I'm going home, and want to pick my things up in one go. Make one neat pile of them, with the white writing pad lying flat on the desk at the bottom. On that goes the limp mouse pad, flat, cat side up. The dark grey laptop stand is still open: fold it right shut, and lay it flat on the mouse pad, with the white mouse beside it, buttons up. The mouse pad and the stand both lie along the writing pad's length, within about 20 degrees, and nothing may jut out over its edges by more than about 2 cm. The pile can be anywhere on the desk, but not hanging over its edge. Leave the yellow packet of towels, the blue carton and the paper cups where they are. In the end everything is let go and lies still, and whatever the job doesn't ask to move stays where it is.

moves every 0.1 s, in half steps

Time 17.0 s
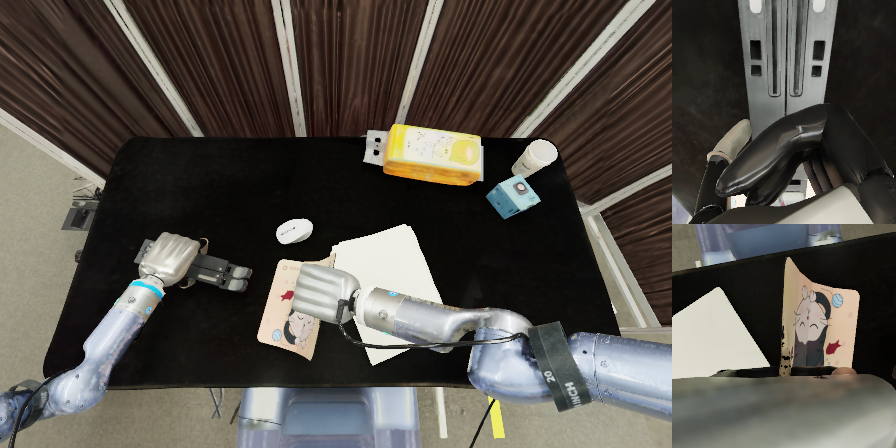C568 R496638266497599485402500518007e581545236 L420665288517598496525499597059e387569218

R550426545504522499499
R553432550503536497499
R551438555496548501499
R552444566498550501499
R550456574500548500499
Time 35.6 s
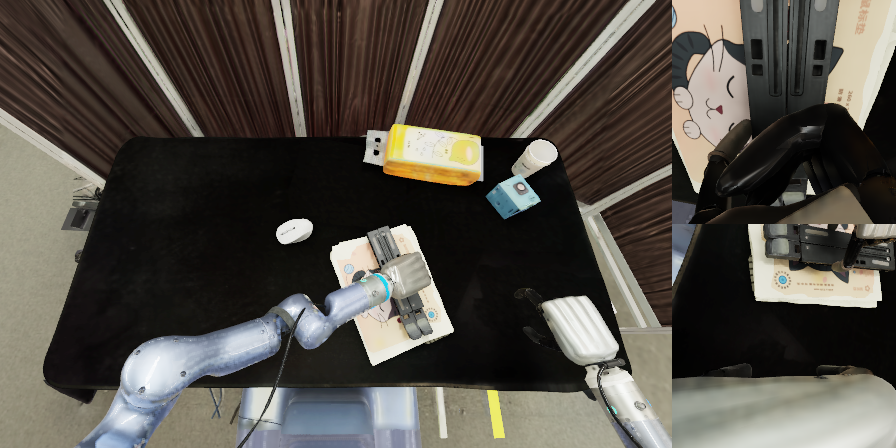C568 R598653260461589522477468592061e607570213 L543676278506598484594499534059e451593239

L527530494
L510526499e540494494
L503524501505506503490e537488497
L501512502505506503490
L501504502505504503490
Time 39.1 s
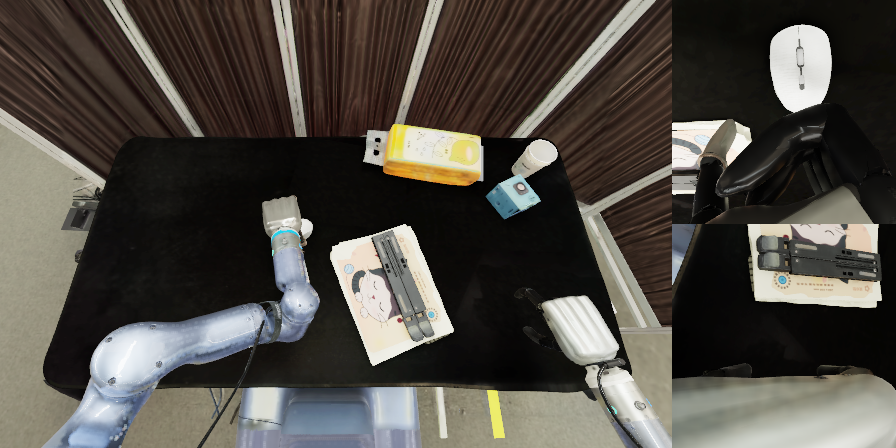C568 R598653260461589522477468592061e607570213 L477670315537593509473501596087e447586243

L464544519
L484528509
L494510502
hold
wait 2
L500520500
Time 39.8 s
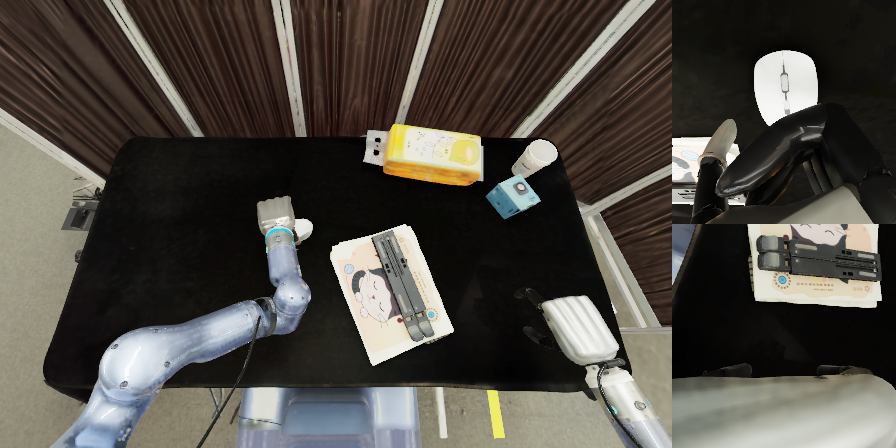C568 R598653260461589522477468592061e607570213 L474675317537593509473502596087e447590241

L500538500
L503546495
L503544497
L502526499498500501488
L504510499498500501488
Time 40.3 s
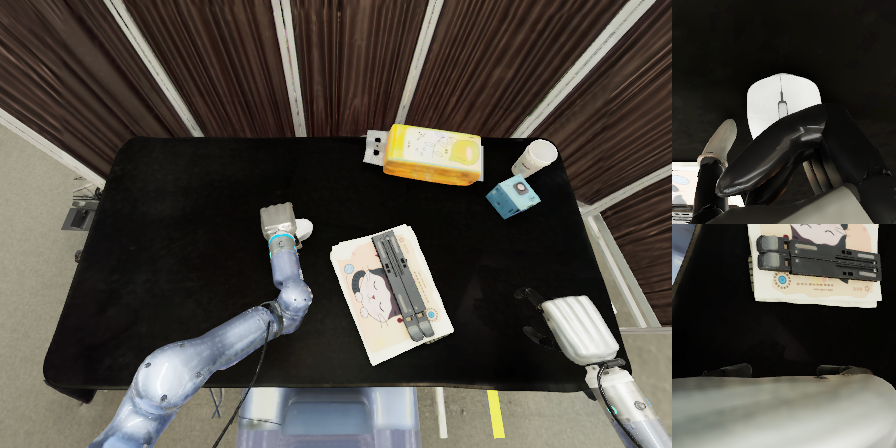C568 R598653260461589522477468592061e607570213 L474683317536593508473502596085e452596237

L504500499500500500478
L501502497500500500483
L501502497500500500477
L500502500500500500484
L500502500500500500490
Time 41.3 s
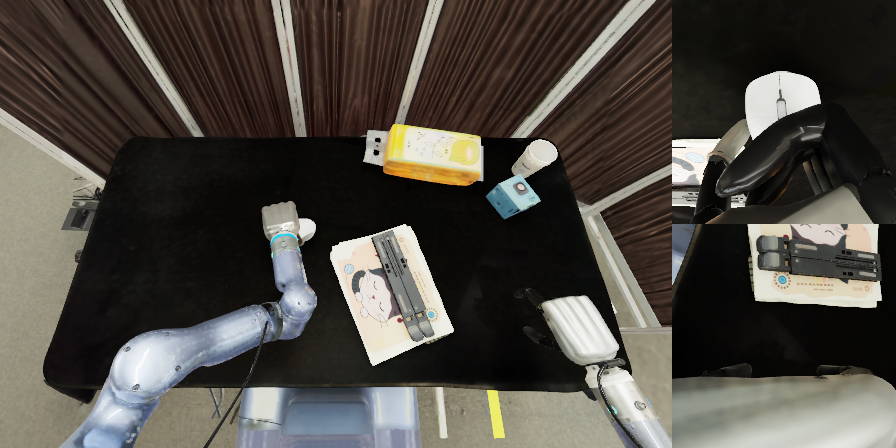C568 R598653260461589522477468592061e607570213 L477675314537593508473503596060e449589241

L501460497
L499484503
L497496503
hold
hold
L519498486500518500490
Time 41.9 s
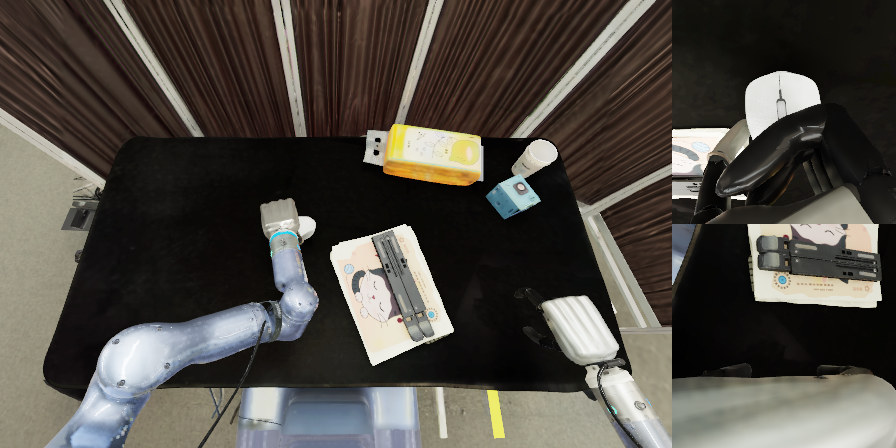C568 R598653260461589522477468592062e607570213 L478671313536593507475502597060e447585243

L536498468500538500490
L544498459500548500490
L541496462501548502490
L544498461501550502490
L548498458500550500490
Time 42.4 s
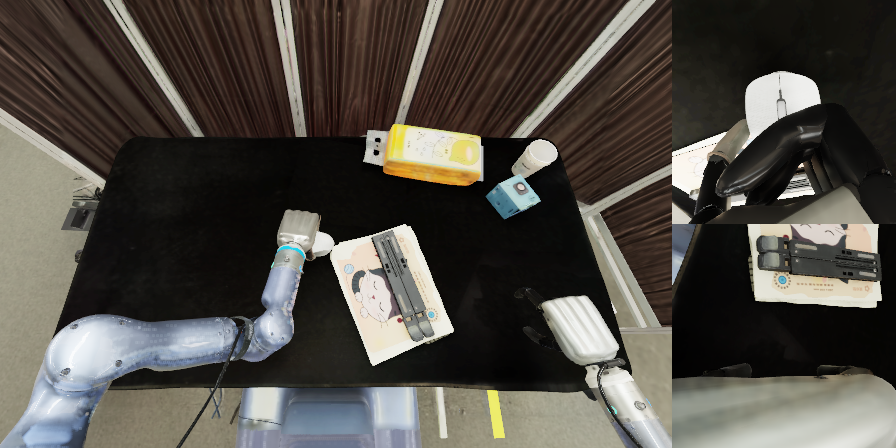C568 R598653260461589522477468592062e607570213 L489671303536593491516503599060e438581245

L548498458500550500490
L546498459500550500490
L545500457500552500490
L547500456501552502490
L547500456501552502490
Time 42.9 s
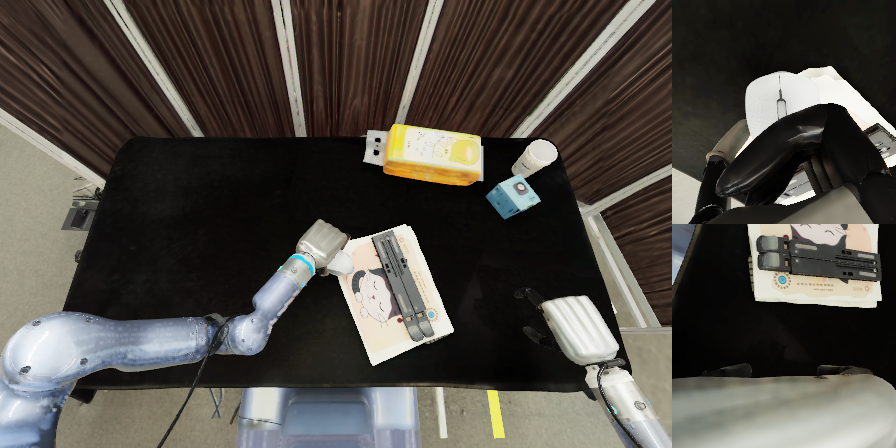C568 R598653260461589522477468592062e607570213 L502671292529593476557503582060e431578245

L549498455500550500490
L546498459501550502490
L547498456503550501490
L547500456503552501490
L547504454501552502490
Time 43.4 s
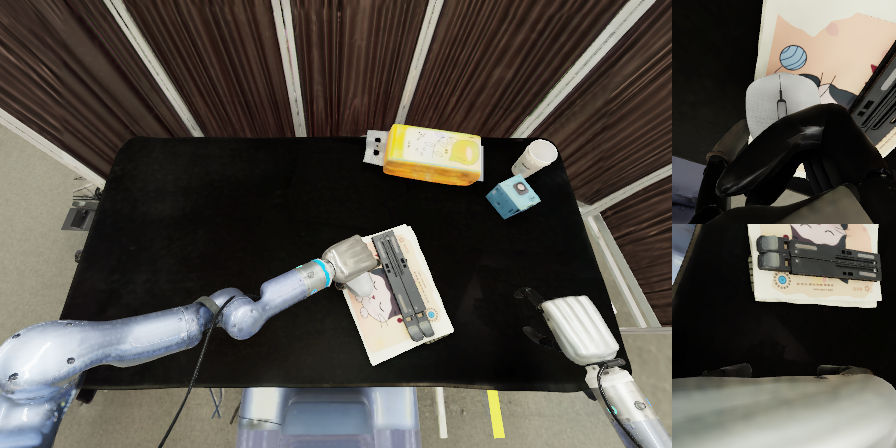C568 R598653260461589522477468592062e607570213 L515669281516593467587502549060e427585242

L538516461501544502490
L531528463496534501490
L527540465491516499490
L528544470492504496490
L514540485
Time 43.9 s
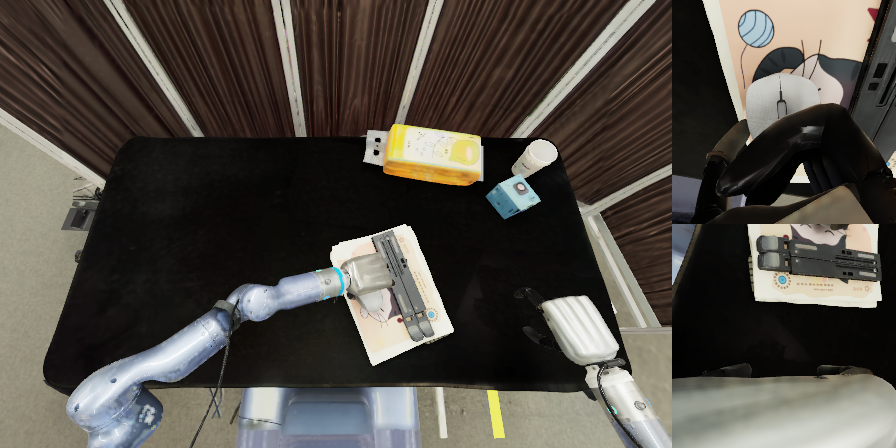C568 R598653260461589522477468592062e607570213 L522678274508593465595503530060e431606230

L508530491
L503518497497498499514
L503510497e503498503
L503504497500500500515e499492509
L499502498498498501509
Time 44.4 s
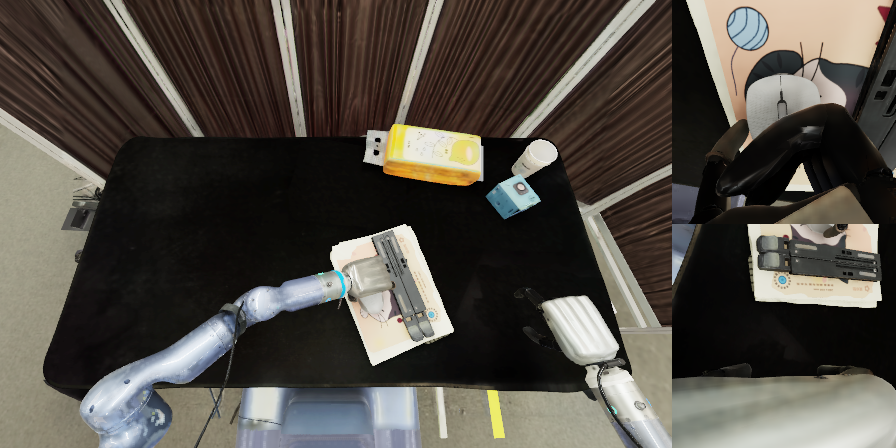C568 R598653260461589522477468592062e607570213 L522682274508593464595503531064e434607229

L499500498500500500506
hold
hold
hold
hold
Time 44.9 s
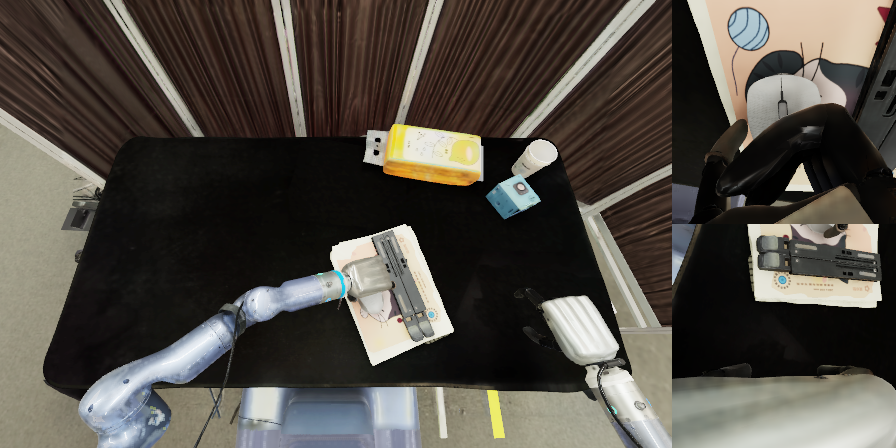C568 R598653260461589522477468592062e607570213 L522681274508593465595503531066e433606229

hold
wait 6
L500480500500500500511
L500458500500500500511
L492434509503500501507
L488422510
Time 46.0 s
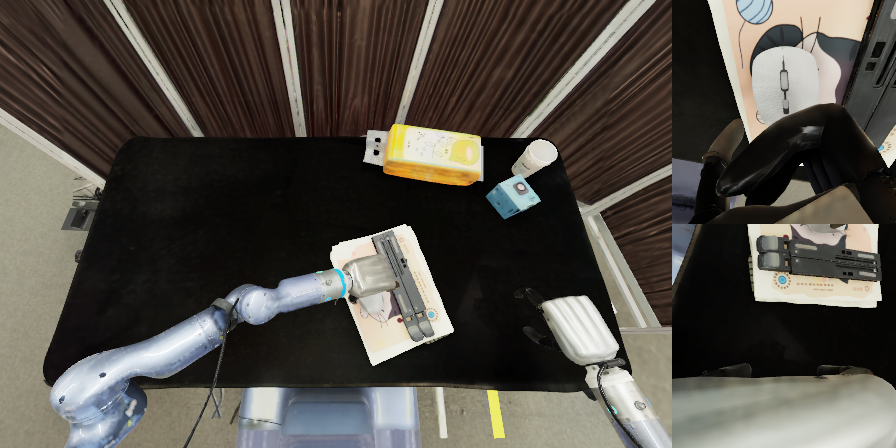C568 R598653260461589522477468592062e607570213 L523671272510592461595503532073e427599234

L454432514510492499500
L423448515512480498500
L395468518511472496500e423402514
L389472522513470496500e422438484
L388478516508468493500
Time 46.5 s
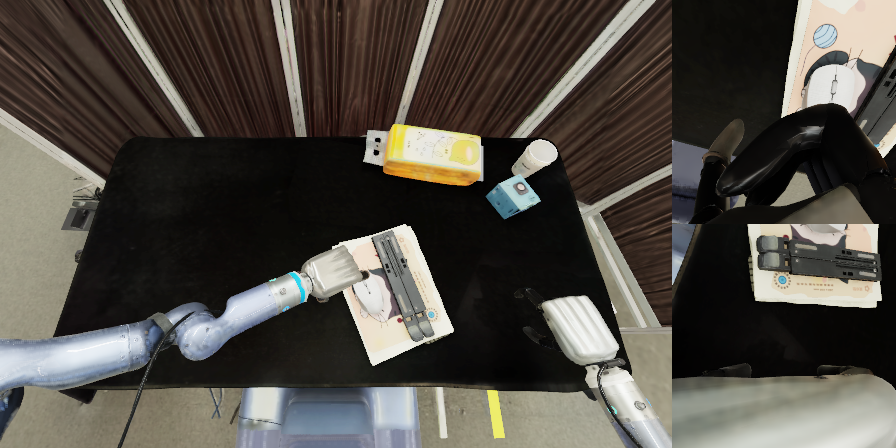C568 R598653260461589522477468592062e607570213 L503660274520594472587496549073e410579237

L389476513506466492500
L390476515508468491500
L393476512508470491500
L409478511507474496500e447482451
L428482510507480496500e464480465
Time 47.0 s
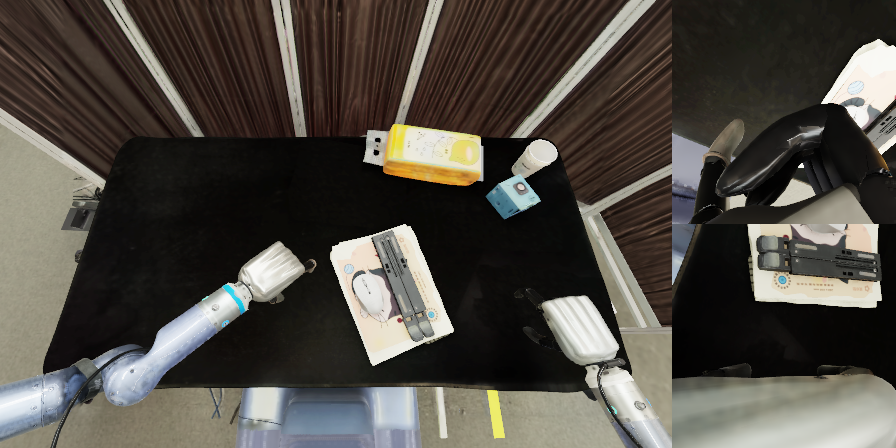C568 R598653260461589522477468592062e607570213 L478655276532593483572488569073e393576224

L462490506503490497500
L484498503
L501496502
L501498502
L501498502
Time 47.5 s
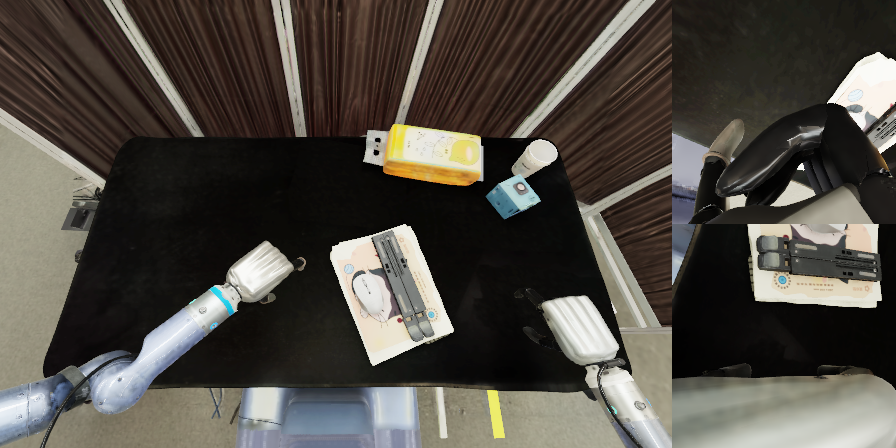C568 R598653260461589522477468592062e607570213 L475654276533593484570487571073e391575222

hold
hold
hold
hold
hold
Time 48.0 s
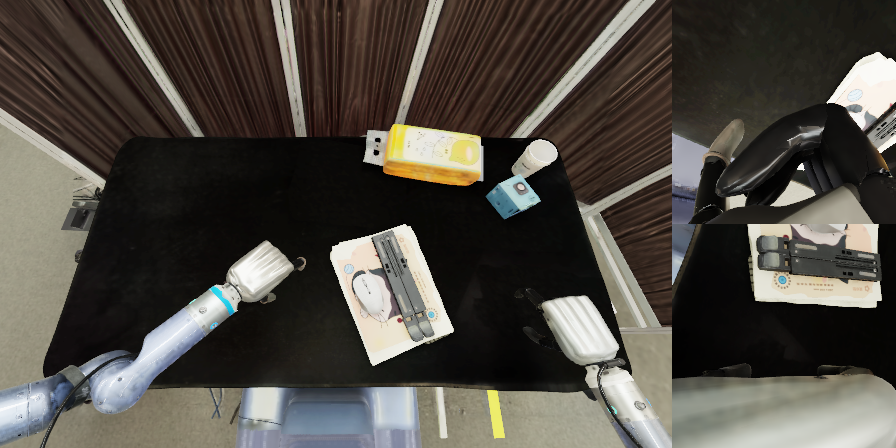C568 R598653260461589522477468592062e607570213 L475654277533593485570487570073e391575222

hold
hold
hold
hold
hold
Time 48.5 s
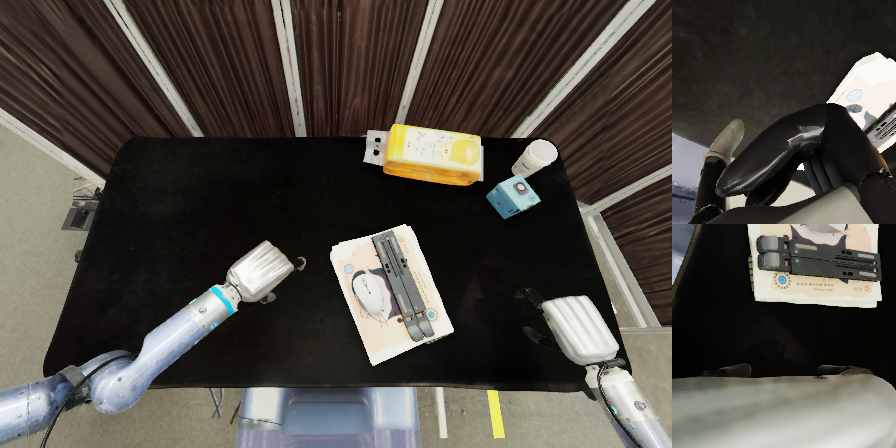C568 R598653260461589522477468592062e607570213 L475654277533593485570487570073e391575222

done
